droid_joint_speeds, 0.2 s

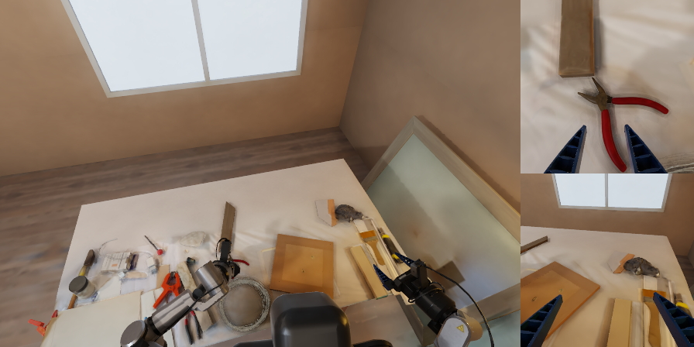R joints 8 -29 -63 -120 84 -79 47, 343 -418 215, 90 36 -26, 37 -93 1, 101. L joints -39 57 -35 -122 -142 -76 -140, 459 185 49, 60 -10 -79, -16 -99 1, 40. Camera -73 72 1172, 69 -4 -72, -8 -100 -2

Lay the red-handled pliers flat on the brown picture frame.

[0.00, 0.00, 0.00, 0.00, 0.00, 0.00, 0.00, 0.00, -0.11, -0.22, -0.09, 0.25, -0.19, -0.09, -0.12, 0.74]
